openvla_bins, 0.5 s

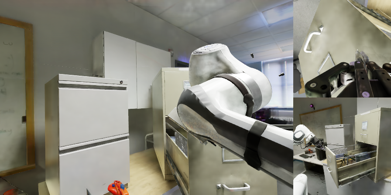R 210 156 524, 22 77 59, -55 -41 73, 0. Camera 555, -3 -100 2

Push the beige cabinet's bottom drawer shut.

124 129 181 133 118 127 0
